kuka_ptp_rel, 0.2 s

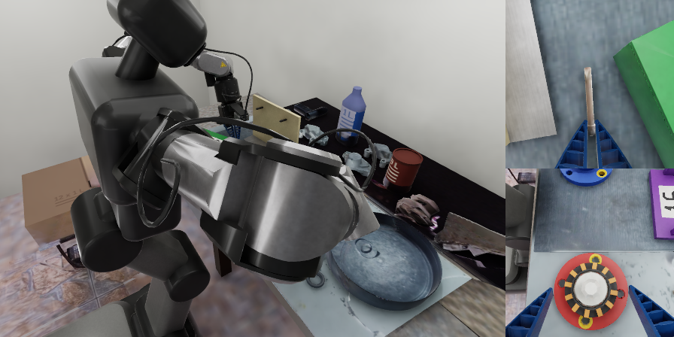R joints -46 -112 68 -122 43 -44 -3, 237 -257 53, 0 57 -82, 100 0 0, 80. L joints -65 77 -66 -100 -76 -64 -33, 367 227 21, 0 -33 -94, -100 0 0, 7. Camera -111 -650 659, 42 67 -62, 84 -54 0

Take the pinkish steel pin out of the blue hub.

R: GRIP(79.5)
L: PTP_REL {A1 0.28, A2 -0.35, A3 -0.18, A4 0.29, A5 -0.29, A6 0.37, A7 0.14}
L: GRIP(0.0)
